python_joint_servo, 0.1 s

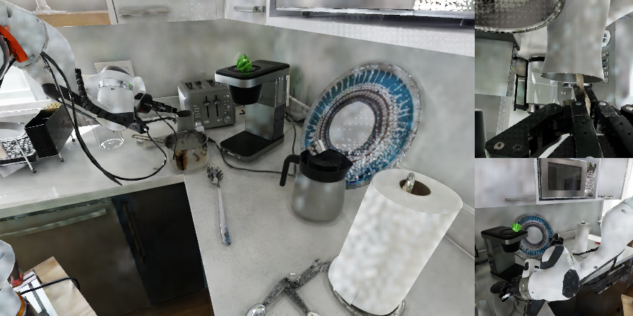R joints 30 13 -5 -112 -98 155 109, 693 281 186, 88 -7 -47, 4 100 -8, 7. Camera 127 -544 548, 64 56 -52, 64 -77 -3
arm.servo_j([0.524, 0.231, -0.093, -1.946, -1.710, 2.697, 1.894])
arm.gripper.move(0.007)

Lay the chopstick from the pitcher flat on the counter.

arm.servo_j([0.524, 0.140, -0.078, -1.961, -1.548, 2.683, 1.712])
arm.gripper.move(0.000)
